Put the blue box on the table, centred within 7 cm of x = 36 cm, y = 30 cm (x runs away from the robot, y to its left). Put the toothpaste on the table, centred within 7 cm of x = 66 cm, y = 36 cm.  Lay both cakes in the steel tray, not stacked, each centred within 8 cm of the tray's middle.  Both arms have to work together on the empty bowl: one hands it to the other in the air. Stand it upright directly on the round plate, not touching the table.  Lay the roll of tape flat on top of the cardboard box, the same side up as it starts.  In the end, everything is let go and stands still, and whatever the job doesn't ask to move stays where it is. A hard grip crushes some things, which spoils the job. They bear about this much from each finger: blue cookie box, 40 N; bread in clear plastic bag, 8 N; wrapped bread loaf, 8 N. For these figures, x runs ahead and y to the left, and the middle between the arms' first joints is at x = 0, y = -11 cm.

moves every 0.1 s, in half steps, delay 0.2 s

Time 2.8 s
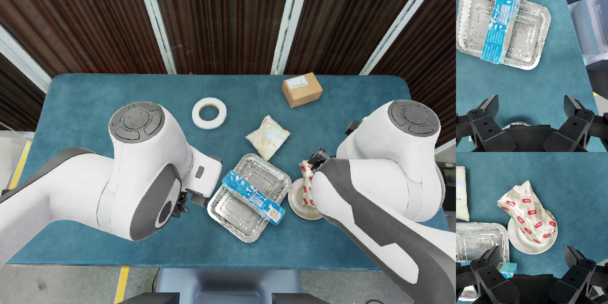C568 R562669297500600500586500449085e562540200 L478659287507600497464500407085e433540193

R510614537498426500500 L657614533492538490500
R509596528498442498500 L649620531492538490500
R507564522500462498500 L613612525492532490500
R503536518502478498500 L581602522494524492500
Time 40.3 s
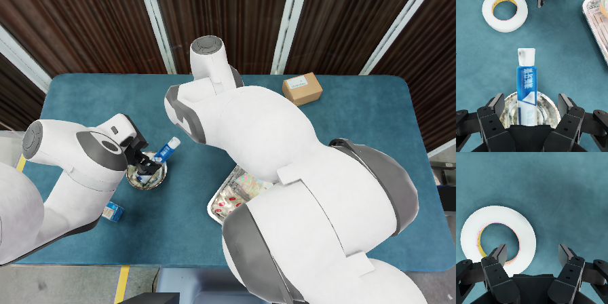C568 R484699357501600499537499407068e522578260 L442681319534590526562499422070e433544224

R487530523 L506564538
R487514519502502502460 L500546534
R487506515502502502460 L499532530
R489506512502502502460 L495520526504502504460
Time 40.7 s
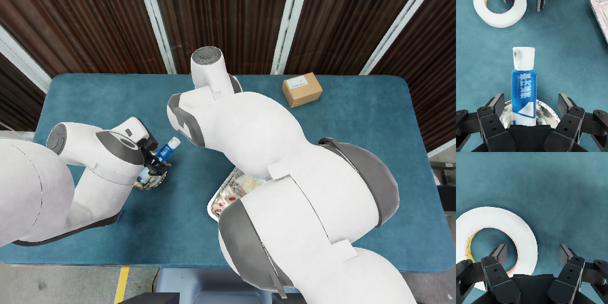C568 R484706358501600499537498407066e521583263 L445690321534591525563498422070e434547233

R492504508500502502460 L493514520504502504460
R494504504500502502460 L493510516504502504460
R494504500500502502464 L493510514504502504460
R496504500500502502473 L493510512502502504460
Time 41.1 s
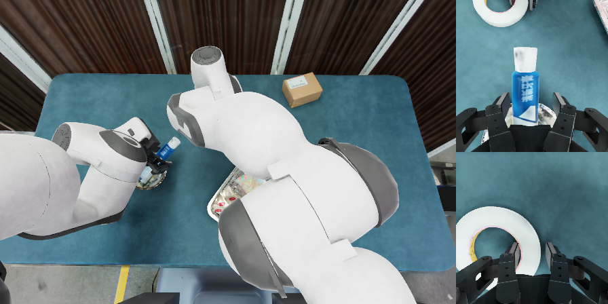C568 R484706358501600500537500407032e521583263 L446691322534591525563498422052e434548236

R496504500500502502474 L494508510502502504463
R496504500500502502474 L494508510502502504464
R496504500 L494508510502502504465
R496504500 L494508510502502504465
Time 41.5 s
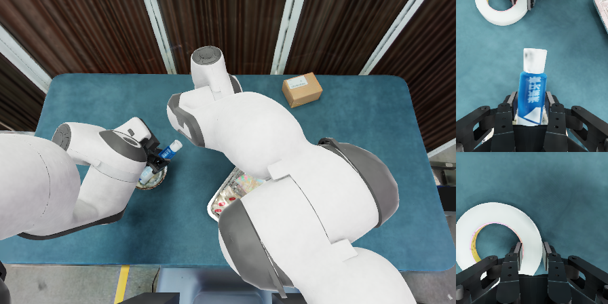C568 R484706358501600500537500407027e521583263 L446691322534591525563498422035e434548236

R496504500 L494508510
R496504500 L494508510
R496504500 L494508510
R496504500 L496508508
R496504500 L498508508
R496504500 L498508504
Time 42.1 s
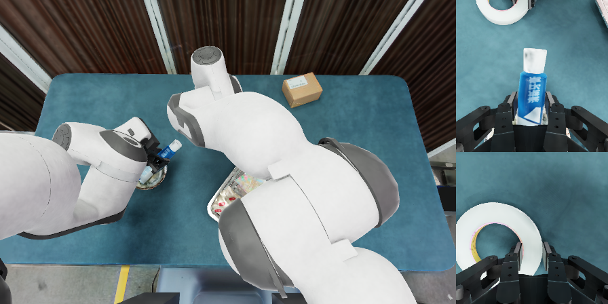C568 R484706358501600500536500407027e521583263 L445691323533591525563499422035e434548236

R496504500 L498506502
R496504500 L498506502
R496504500 L498504500
R496504500 L498504500
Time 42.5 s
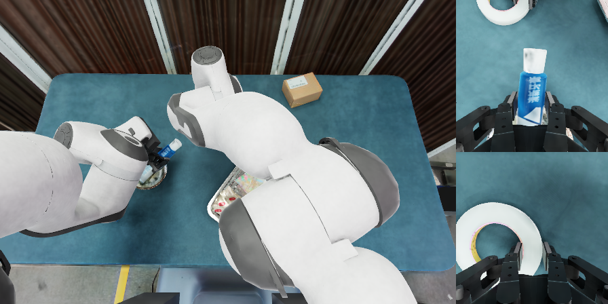C568 R484706358500600500536500407027e521583263 L445692324532591526562500422035e434549237

R496504498 L498504498
R496504498 L498504498
L498504498
L498504498
L498504498
R502486496 L498486494
R504468492 L498468490
R514430491 L497426488
R524392491 L497384484
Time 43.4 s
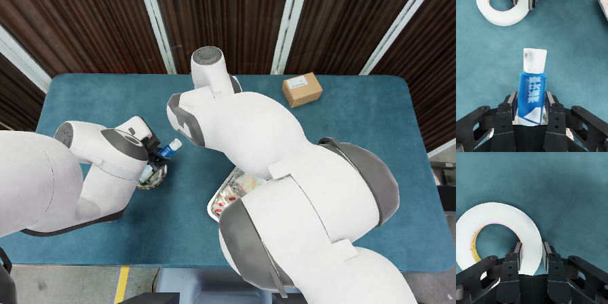C568 R483706358500600500536500407027e521582263 L445692324532591526562500422035e434549236

R574378507498490498490 L468368503494490502490
R621378518496482498490 L437366517490484502490
R669400530496476496490 L400410535484476505490
R694424537496474494490 L375456554480470509490
